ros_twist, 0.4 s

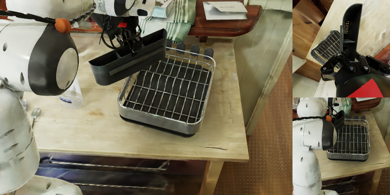R 606 40 282, 2 -2 -100, 56 83 -1, 50. Camera -130 -340 1050, 57 25 -78, 40 -92 0

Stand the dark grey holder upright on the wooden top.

twist: {linear: {x: 0.057, y: 0.111, z: -0.001}, angular: {x: 0.01, y: 0.00, z: 0.69}}
gripper: {position: 0.009}
